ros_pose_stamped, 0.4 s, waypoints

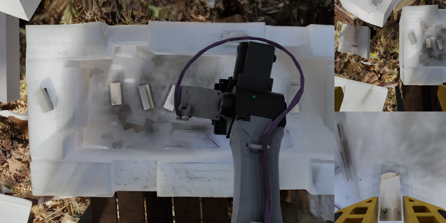R 373 -195 37, -5 12 -99, 100 -6 -5, 20. L 275 201 389, 48 2 -88, 1 -100 -1, 93. Camera 442 -113 869, -10 3 -99, 0 -100 -3
right_pose: {position: {x: 0.3734, y: -0.1952, z: 0.0371}, orientation: {x: -0.728, y: -0.683, z: -0.023, w: 0.059}}
right_gripper: {position: 0.0197}
left_pose: {position: {x: 0.2749, y: 0.2005, z: 0.3891}, orientation: {x: -0.969, y: -0.004, z: -0.248, w: 0.008}}
left_gripper: {position: 0.0930}

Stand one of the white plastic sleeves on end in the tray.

right_pose: {position: {x: 0.3917, y: -0.2276, z: 0.0575}, orientation: {x: -0.688, y: -0.705, z: 0.118, w: -0.124}}
right_gripper: {position: 0.0132}
